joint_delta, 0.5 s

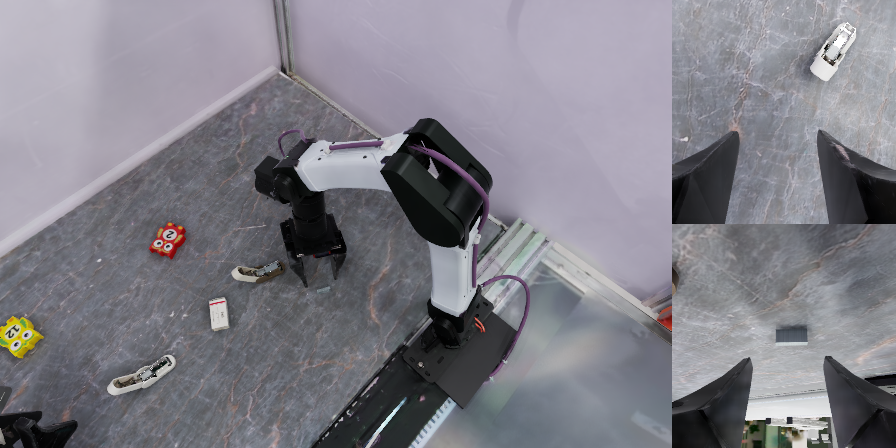R joints 10 106 69 -62 -9 41, 245 -208 41, -19 12 -97, -52 -86 -1, 54. L joints 11 91 58 -34 52 56, 341 252 106, 38 -73 -56, -85 -52 9, 58. Camera -1 8 805, 34 -36 -87, -72 -70 1

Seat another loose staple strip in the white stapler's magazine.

R499500499486493498501 L500500500500500500501
